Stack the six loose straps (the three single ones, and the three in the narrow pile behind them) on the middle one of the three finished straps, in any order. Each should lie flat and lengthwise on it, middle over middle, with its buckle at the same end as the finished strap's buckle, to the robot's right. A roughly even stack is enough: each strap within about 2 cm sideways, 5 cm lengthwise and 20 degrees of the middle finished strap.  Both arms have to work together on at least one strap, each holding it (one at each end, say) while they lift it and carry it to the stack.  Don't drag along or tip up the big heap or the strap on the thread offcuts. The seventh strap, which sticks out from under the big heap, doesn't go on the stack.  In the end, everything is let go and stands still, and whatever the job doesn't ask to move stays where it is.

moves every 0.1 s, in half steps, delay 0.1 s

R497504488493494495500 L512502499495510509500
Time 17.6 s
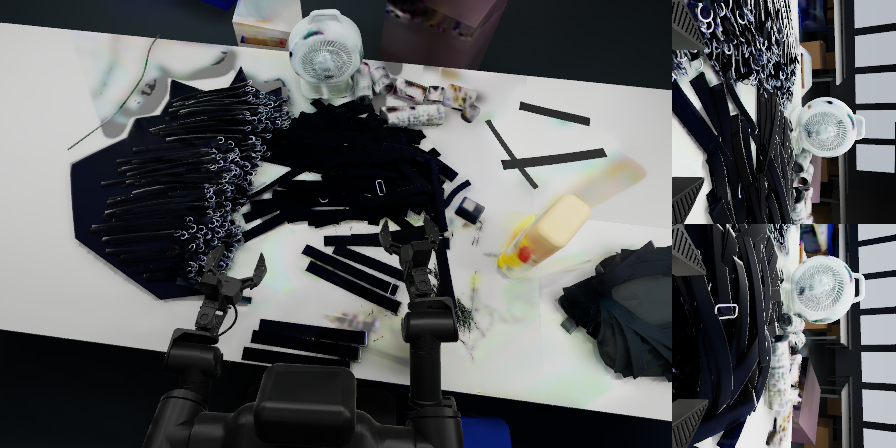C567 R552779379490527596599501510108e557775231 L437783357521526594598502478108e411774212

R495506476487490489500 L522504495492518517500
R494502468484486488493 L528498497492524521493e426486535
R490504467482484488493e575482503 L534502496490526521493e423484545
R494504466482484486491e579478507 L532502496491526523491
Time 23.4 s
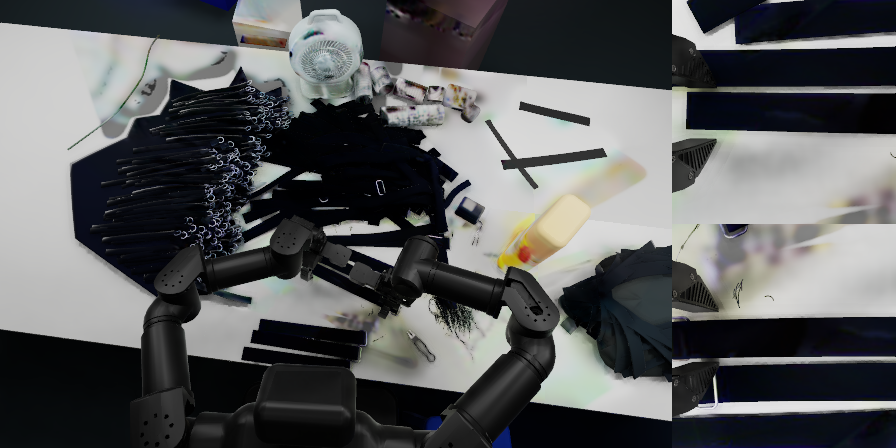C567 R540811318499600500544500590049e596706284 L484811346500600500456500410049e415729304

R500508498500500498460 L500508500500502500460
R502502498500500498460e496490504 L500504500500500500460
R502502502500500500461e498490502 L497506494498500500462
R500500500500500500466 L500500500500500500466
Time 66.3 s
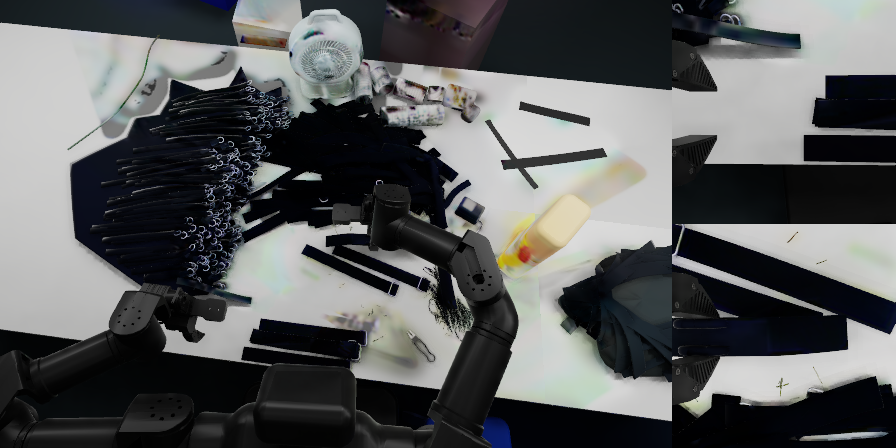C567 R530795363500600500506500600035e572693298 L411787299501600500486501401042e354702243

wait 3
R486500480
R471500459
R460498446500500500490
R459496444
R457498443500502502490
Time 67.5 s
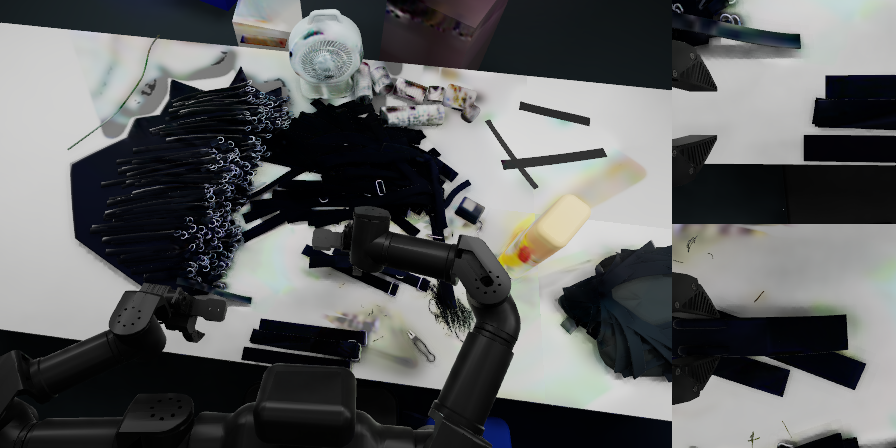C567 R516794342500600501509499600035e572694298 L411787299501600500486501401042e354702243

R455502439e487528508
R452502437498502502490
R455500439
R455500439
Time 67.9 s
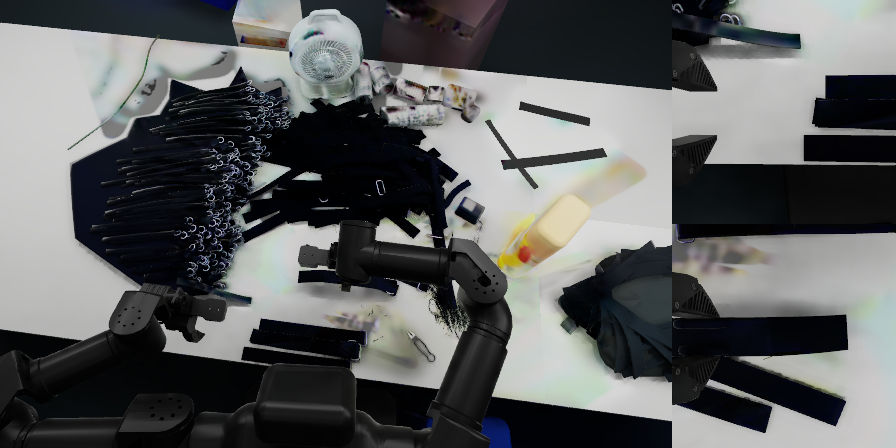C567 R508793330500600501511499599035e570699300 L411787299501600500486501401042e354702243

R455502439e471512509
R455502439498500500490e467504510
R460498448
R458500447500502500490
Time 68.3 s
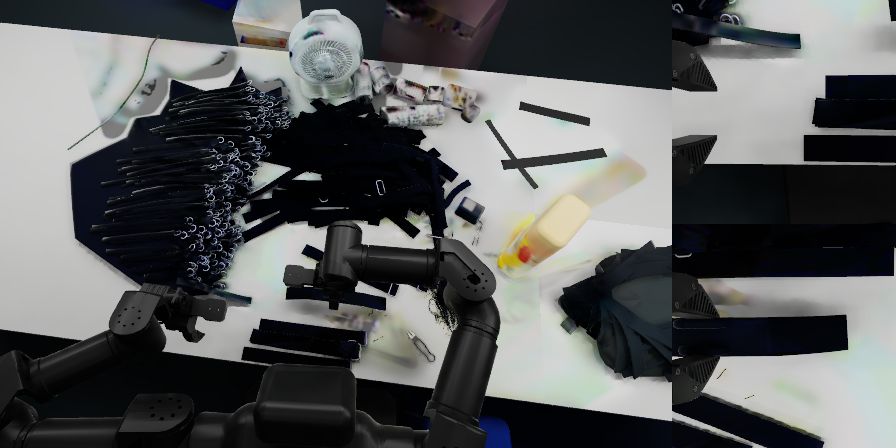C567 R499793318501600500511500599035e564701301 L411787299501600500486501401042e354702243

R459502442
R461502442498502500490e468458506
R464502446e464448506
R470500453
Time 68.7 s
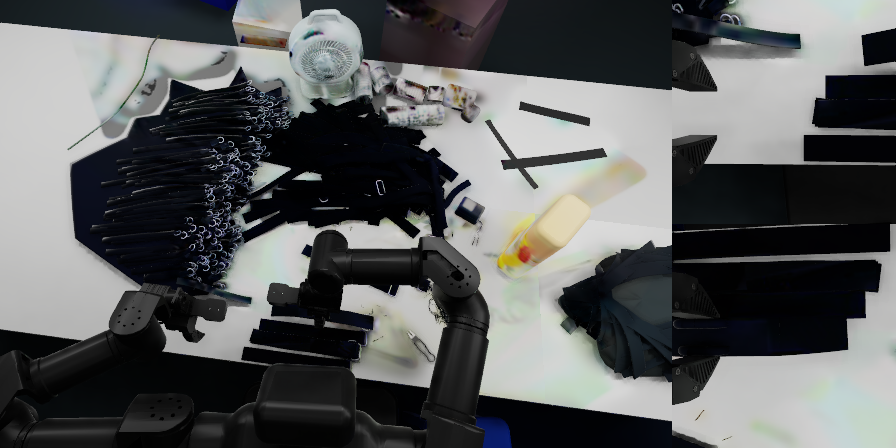C567 R490793305499600499513501599035e557698303 L411787299501600500486501401042e354702243

R467502445502502498490
R465506444
R465510446
R480510468
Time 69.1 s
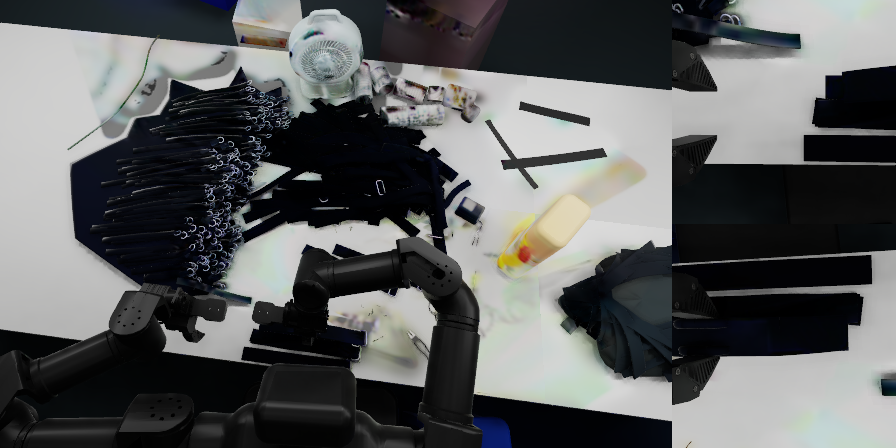C567 R483793294500600500515500599035e551695303 L411787299501600500486501401042e354702243

R490524479
R490534483
R489538475e488548501
R494524485e496542500
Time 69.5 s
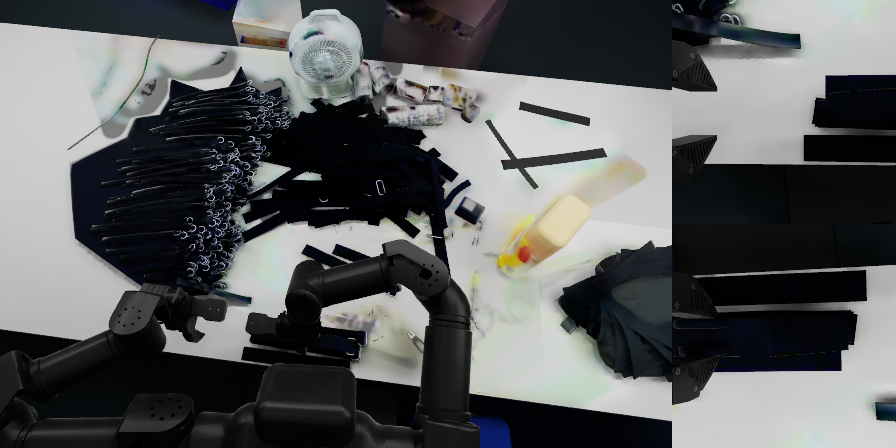C567 R481798291500600501514499599035e547698304 L411787299501600500486501401042e354702243

R495522489
R498522498
R500522496
R500520496
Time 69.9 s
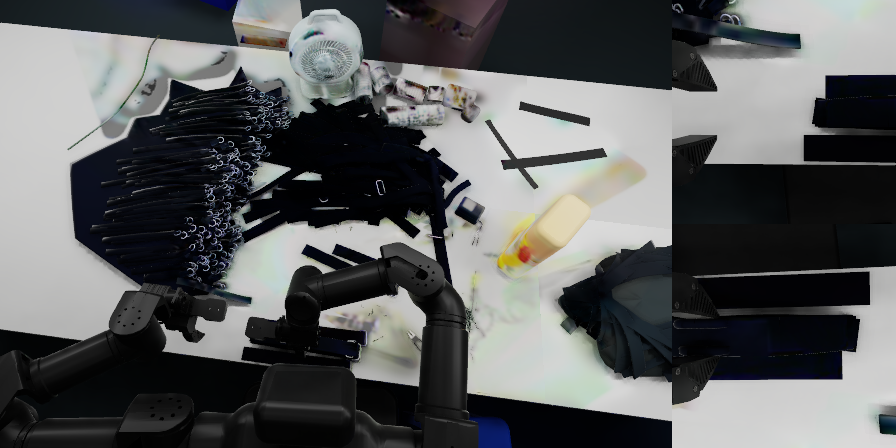C567 R480802290500600500514500599035e546704304 L411787299501600500486501401042e354702243

R500520498e502532498
R500520498e504536498
R497518494
R498514498
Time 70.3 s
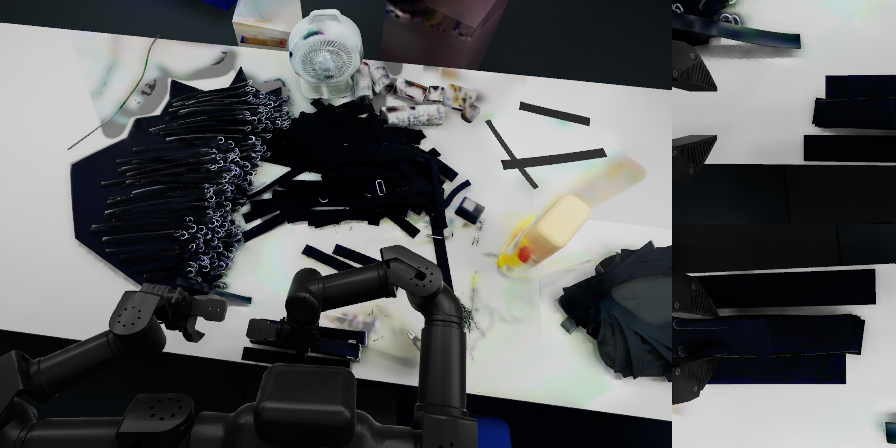C567 R480805289500600500514500599035e547708303 L411787299501600500486501401042e354702243

R500508500500500500514
R500504498500500500508
R500502498500500500507
hold
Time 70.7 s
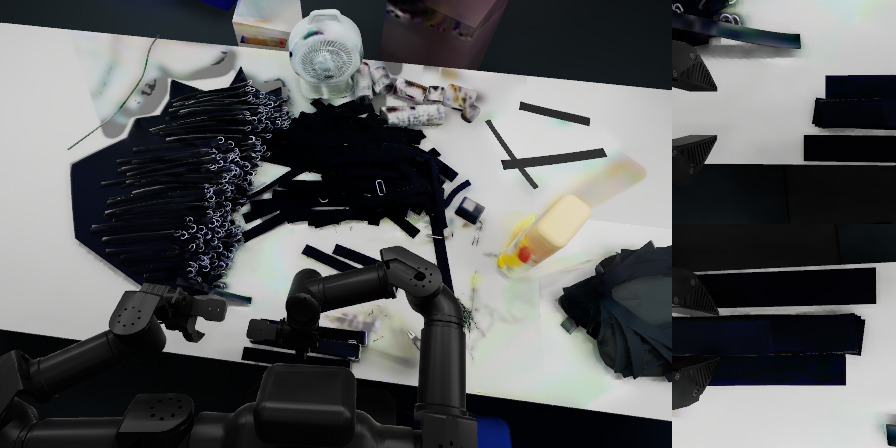C567 R480806290500600500514500599041e547709303 L411787299501600500486501401042e354702243

hold
hold
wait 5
R507474505
R511446509
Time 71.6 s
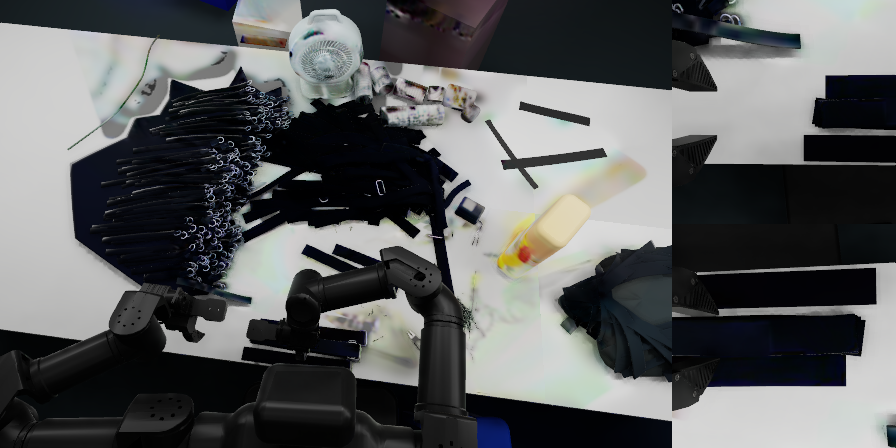C567 R481805289500600499514501599042e548708303 L411787299501600500486501401042e354702243

R524448533502502502500
R536466548502506502500
R546482553500508500500
R547488555500508500500
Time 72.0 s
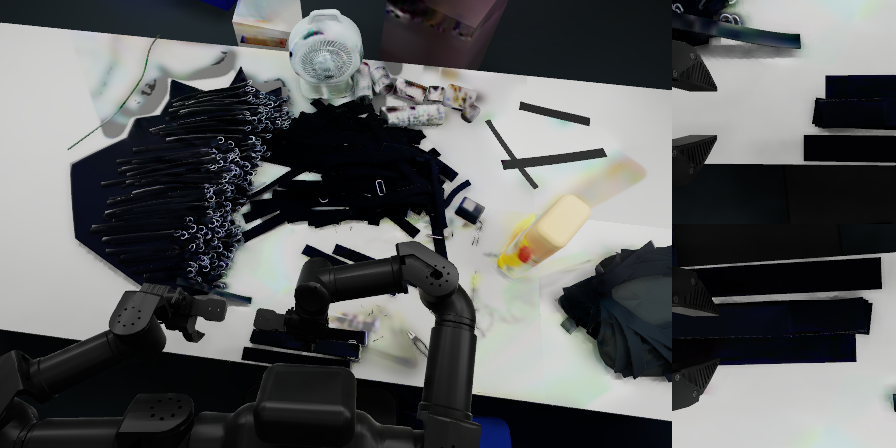C567 R487798296500600499516501599042e555704303 L411787299501600500486501401042e354702243

R549492557502508500500
R548494553500508500500
R548494551500508502505
R548494553500508502505e541478489
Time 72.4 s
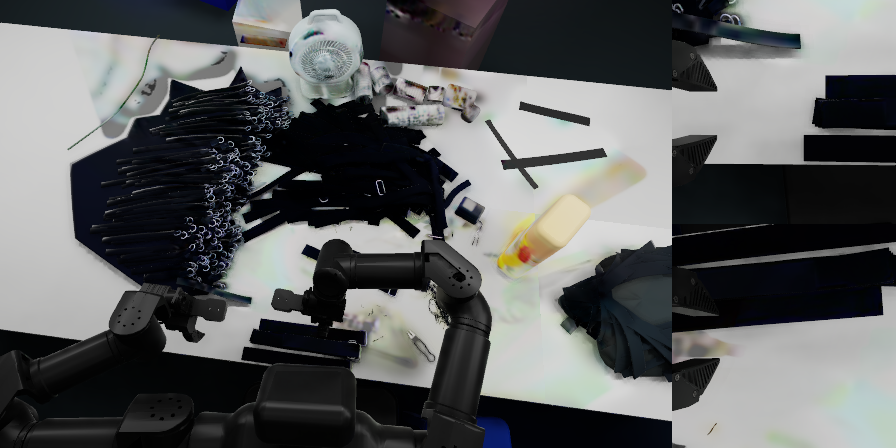C567 R498797307500600500521500598043e564703301 L411787299501600500486501401042e354702243

R548494551500508500505e537468490
R553492556502508498500
R553494554502508500500
R551494555502508502500
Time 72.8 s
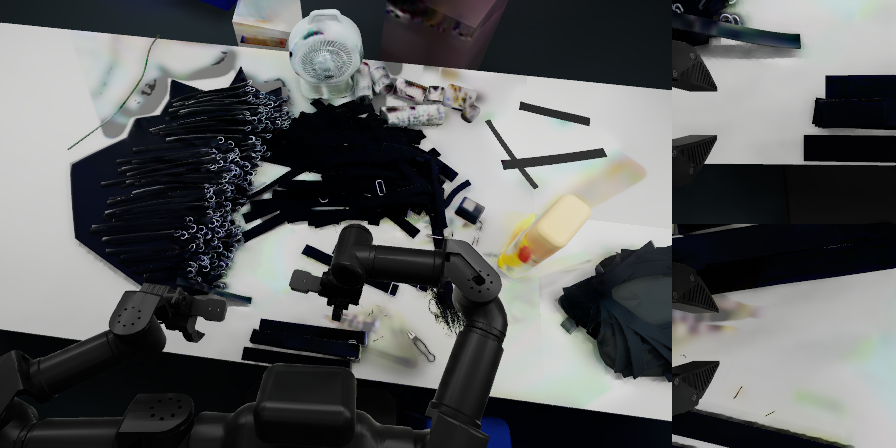C567 R508796317500600500525500597047e571699299 L411787299501600500486501401042e354702243

R550494551500508500500e529468489
R550494551500508500500e521456490
R557490560502508498500
R557492556502510498500
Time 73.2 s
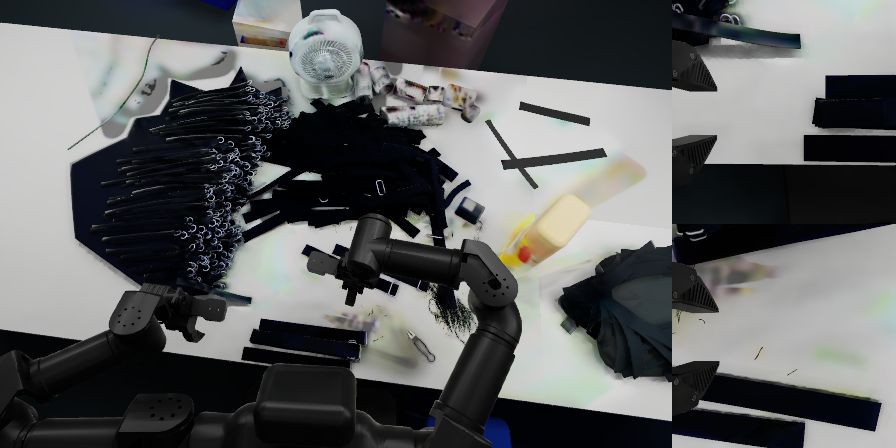C567 R518795327500600499530501595047e576696297 L411787299501600500486501401042e354702243

R553494554502510500500
R552494552500508500500
R532496533e505474493
R528496529502506500500e504474496
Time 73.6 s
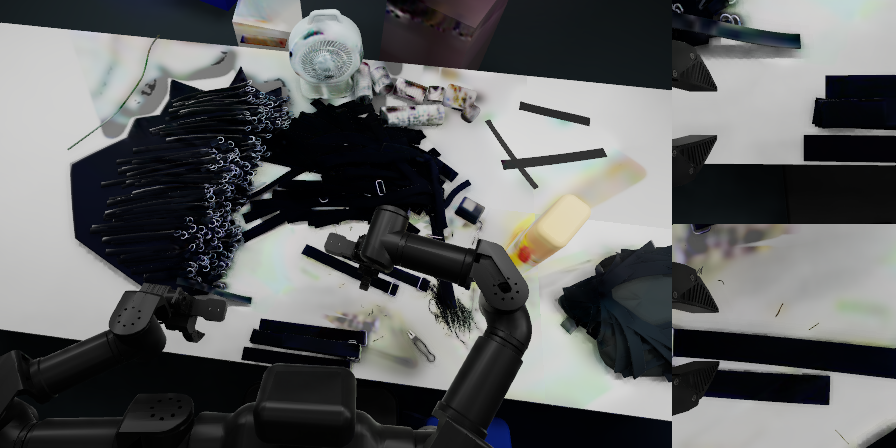C567 R526795336500600499535501594047e580693295 L411787299501600500486501401042e354702243

R534494534
R536494536502506500500
R521496522
R518496518
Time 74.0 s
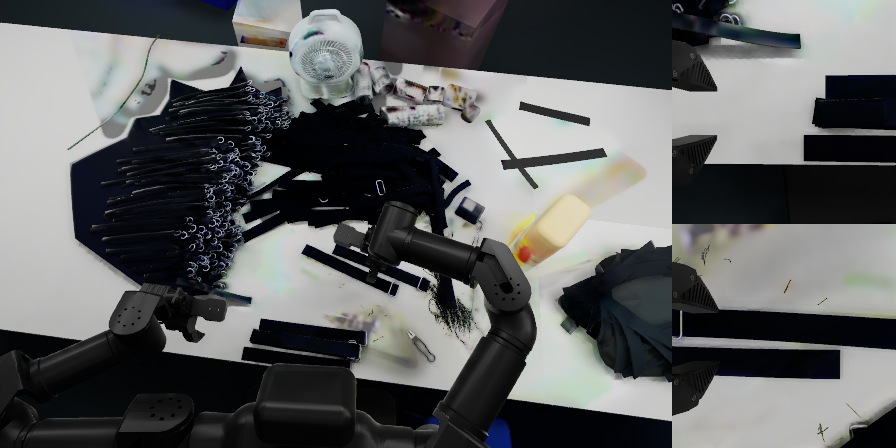C567 R532795341500600500537500593047e580691294 L411787299501600500486501401042e354702243

R518496518
R520496520500504500500
R516496516
R514496515
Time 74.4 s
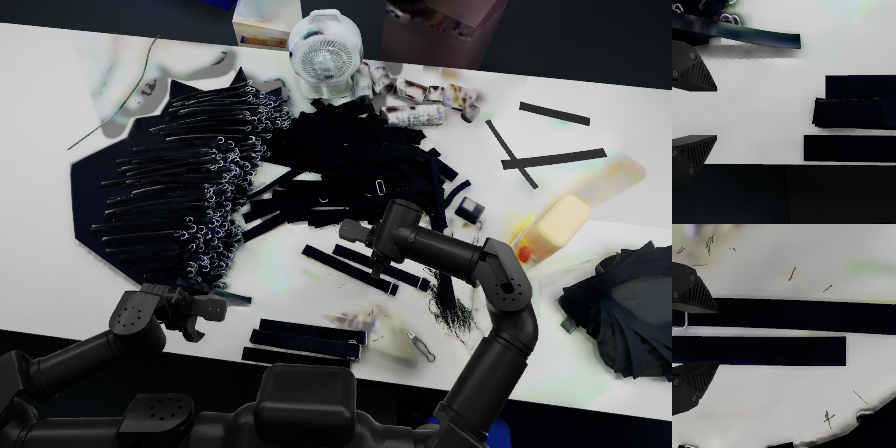C567 R534794344500600499538501593047e581690294 L411787299501600500486501401042e354702243

R512496513
R514496515502504500500
R514496515
R509496509
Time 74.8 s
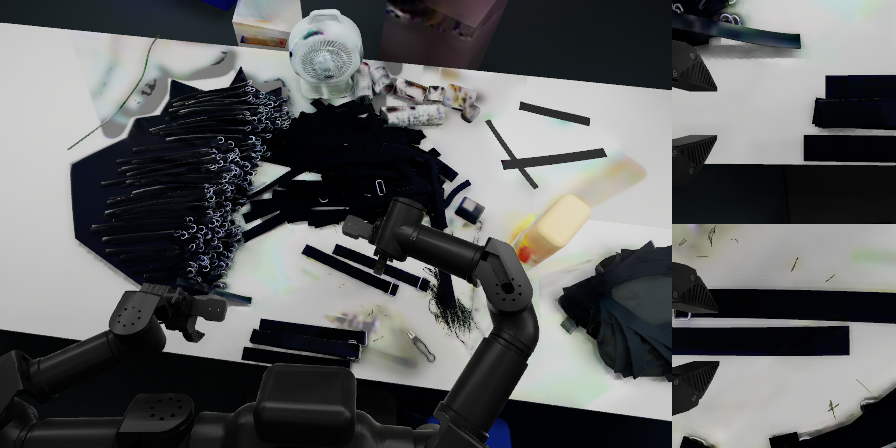C567 R537794346500600500539500592047e581690294 L411787299501600500486501401042e354702243

R505496505
R502496504
R502496504
R502496504
R502496504
hold
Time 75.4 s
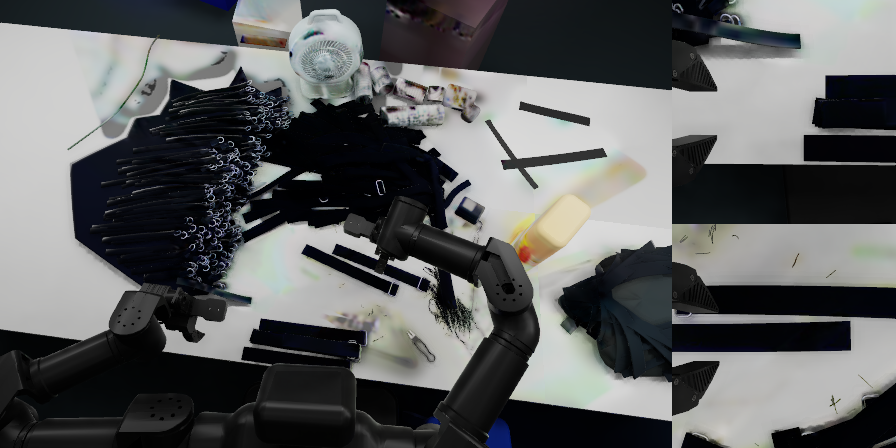C567 R537794347500600500539500592047e581690294 L411787299501600500486501401042e354702243

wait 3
R500526500
R500554500
R499574494
R499576494
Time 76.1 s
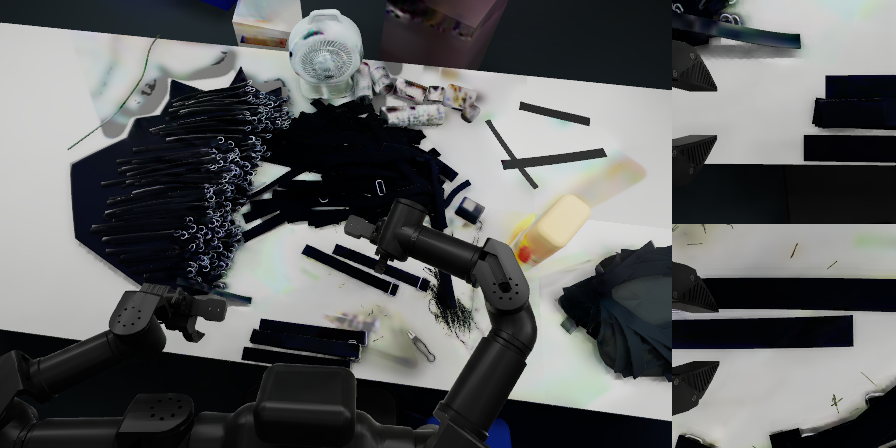C567 R537802348500600501540499592047e581694295 L411787299501600500486501401042e354702243

R499562494
R499548494
R498526496498500500460
R498510496498500498460
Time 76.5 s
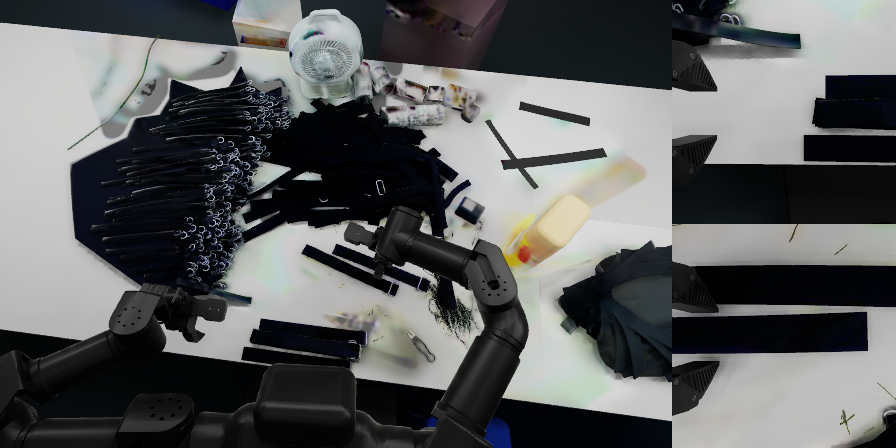C567 R537811347500600500540500592038e579699296 L411787299501600500486501401042e354702243

R496502498500500500462
R498502498500498500466e502510498
R498502498500498500466
R493502495498500502466
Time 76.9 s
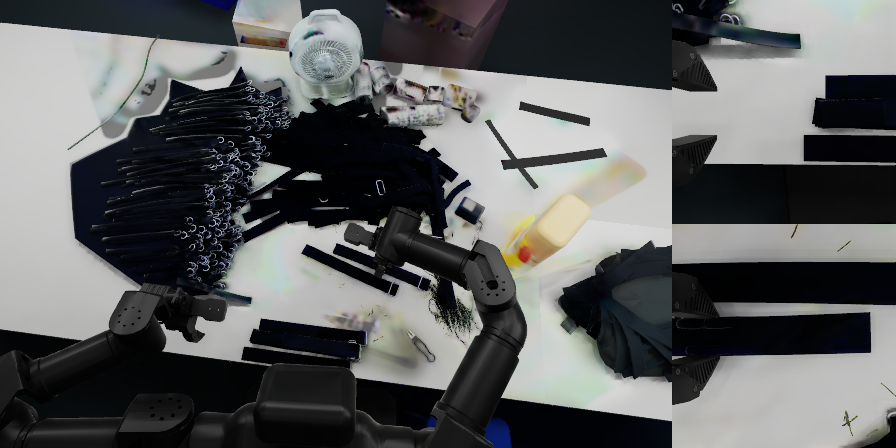C567 R538811347500600500539500592035e579699296 L411787299501600500486501401042e354702243

R495474495
R496444496
R496416498
R491406489
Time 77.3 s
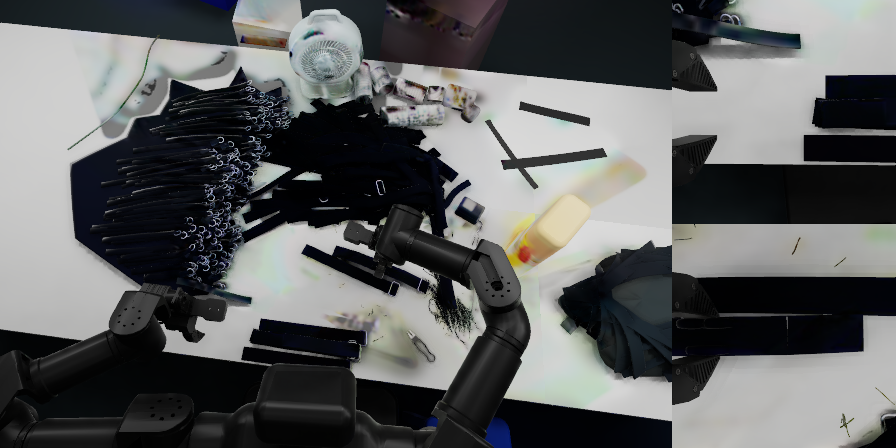C567 R537803345500600498540502592035e581696295 L411787299501600500486501401042e354702243

R493440495
R497476506
R504496504
R502498504
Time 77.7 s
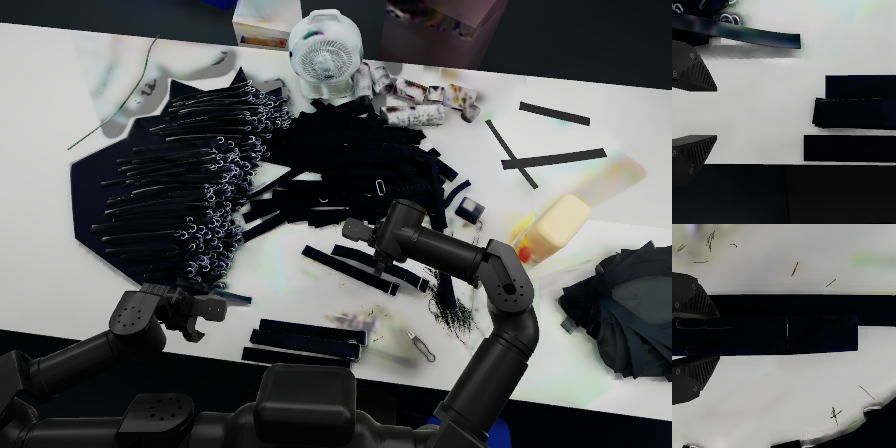C567 R536795344499600499539501592035e582692294 L411787299501600500486501401042e354702243

R502498504
R502498504
hold
hold
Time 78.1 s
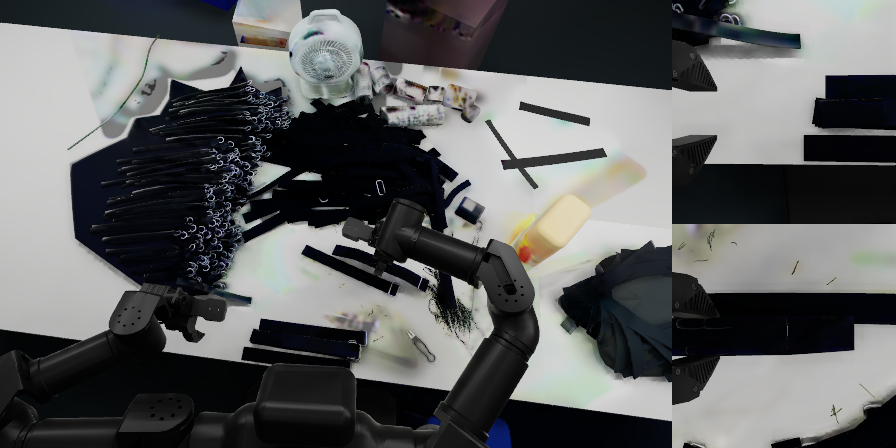C567 R536795344500600500539500592035e582692294 L411787299501600500486501401042e354702243

hold
hold
R484498484500498500490
R466498466500494500490
R453498455500492500490
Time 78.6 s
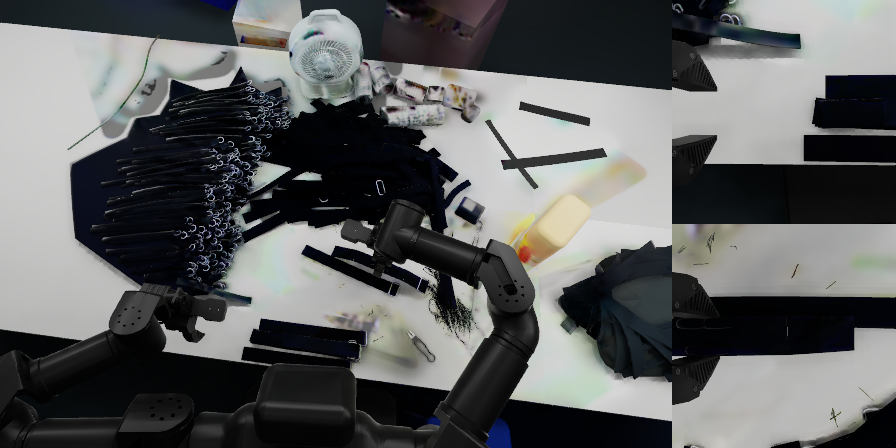C567 R533795341500600500538500592035e582692294 L411787299501600500486501401042e354702243

R450498453500492500490
R448496454500490500490
R448496454500490500490
R448498454500492500490e475488511
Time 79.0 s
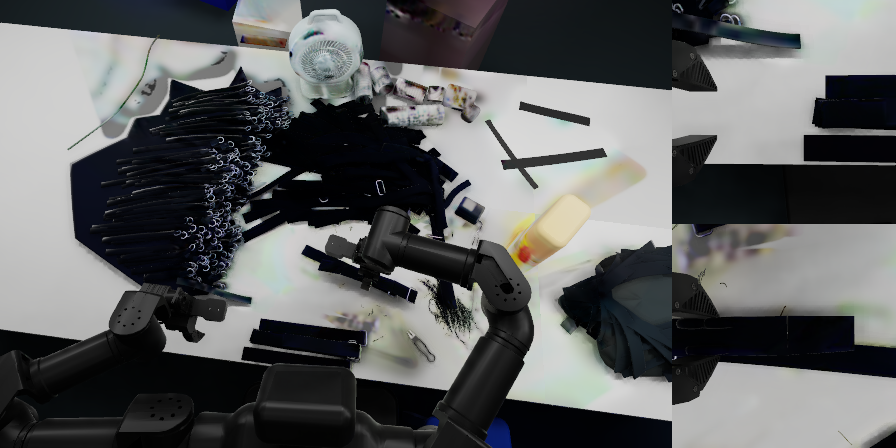C567 R523794331500600500533500595035e579693295 L411787299501600500486501401042e354702243

R450498453500492500490e473482511
R455496457500490500490
R453496455500490500490
R451496455500492500490
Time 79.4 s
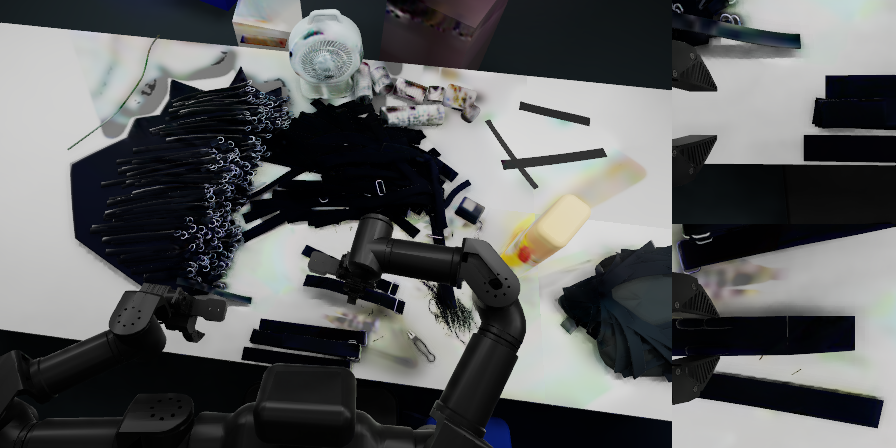C567 R513794322500600500527500596035e574691298 L411787299501600500486501401042e354702243

R449498456500492500490
R451498455500492500490
R450498451500492500490e461482511
R452498453500490500490e459482509
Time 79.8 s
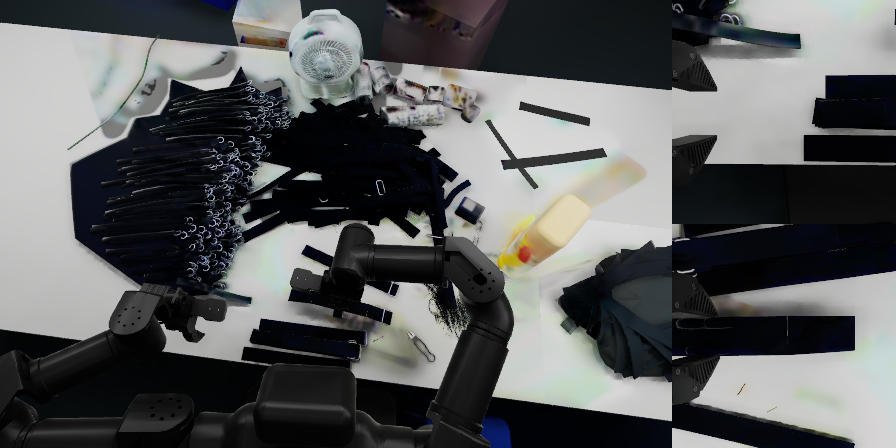C567 R503793312499600499523501597035e567690300 L411787299501600500486501401042e354702243

R457498457502490500490
R455498457502492500490
R454498455500492498490
R454498455500492498490
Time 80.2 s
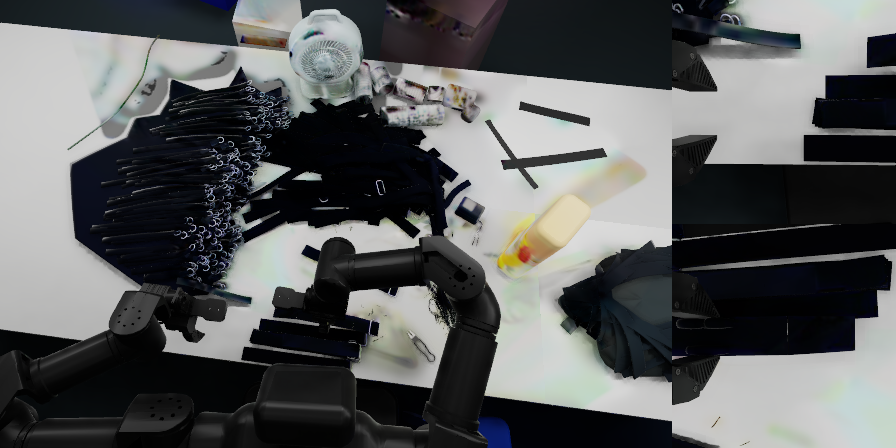C567 R493793302500600499516501599035e559689302 L411787299501600500486501401042e354702243

R453498455502494500490e457508507
R455504457e459518507
R452512451
R470508471
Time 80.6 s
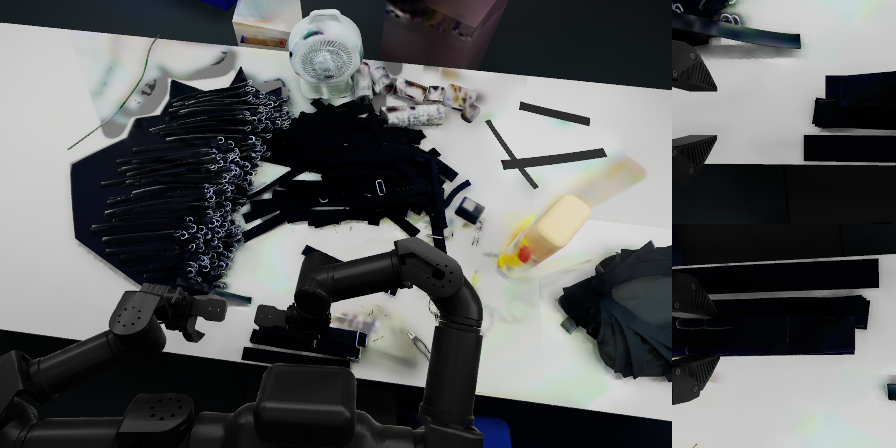C567 R484793293500600500514500599035e550690303 L411787299501600500486501401042e354702243

R484522484
R487534489
R488536485e487550506
R493522493e496546502
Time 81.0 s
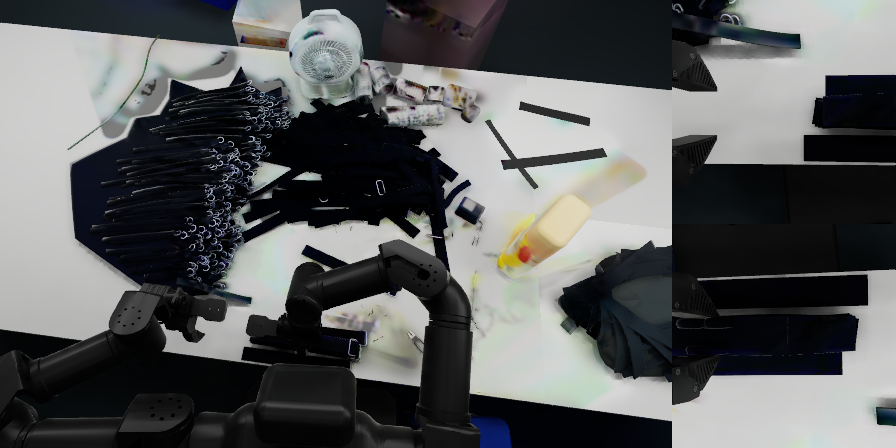C567 R481798291500600501513499599035e546694303 L411787299501600500486501401042e354702243

R493520491
R496520498
R500520500
R500518500e502532500
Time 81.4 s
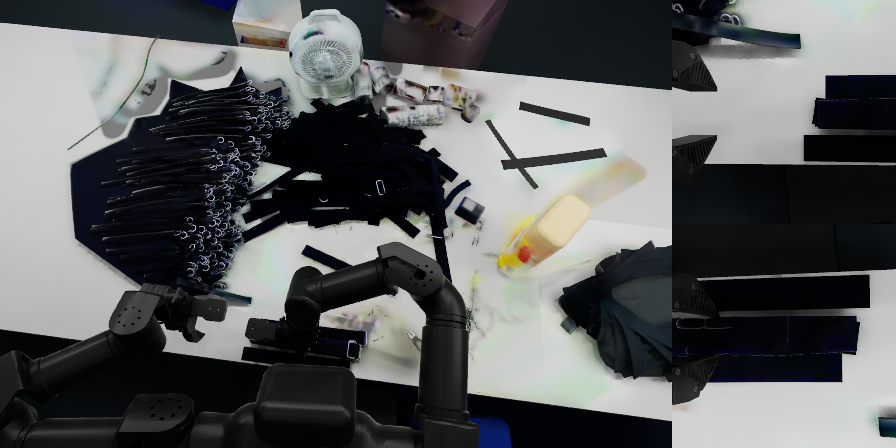C567 R480802289500600500513500599035e546700304 L411787299501600500486501401042e354702243

R500518500e504536500
R498516498
R498516500
R500512502
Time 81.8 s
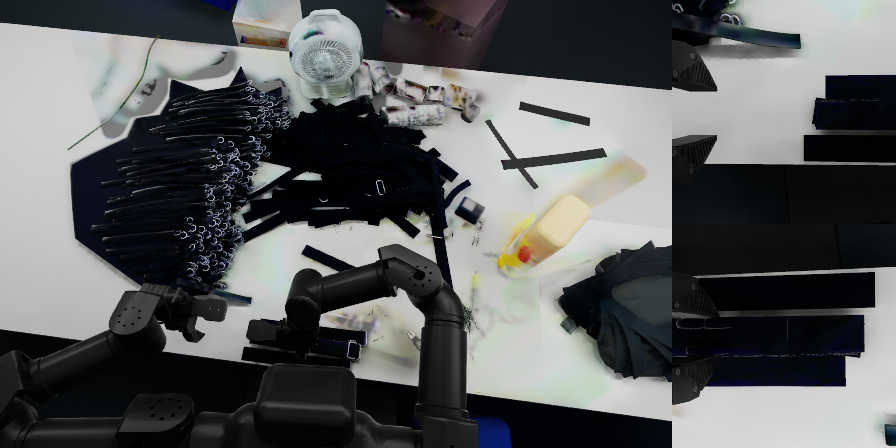C567 R480805289500600500514500599035e546705304 L411787299501600500486501401042e354702243

R500506500498500500514
R500504500500500500508e502514500
R500502502500500500506e502514500
hold
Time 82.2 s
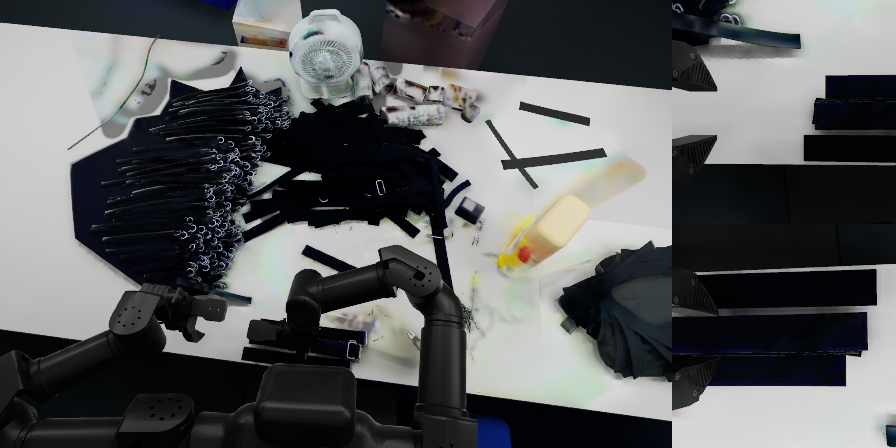C567 R480806289500600500513500599041e546707304 L411787299501600500486501401042e354702243

hold
hold
hold
hold
